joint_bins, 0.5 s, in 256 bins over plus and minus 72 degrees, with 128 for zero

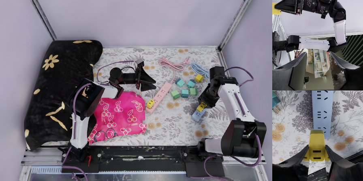R joints -6 77 58 -59 6 35, 238 -327 120, 23 -13 -97, -65 -76 -5, 26. L joints -30 119 60 77 62 -111, 295 -59 234, -7 -99 13, 7 12 99, 43. Camera -178 19 964, 51 1 -86, 0 -100 -1

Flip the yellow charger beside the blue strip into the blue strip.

129 129 127 128 128 128 35 128 128 128 128 128 128 130
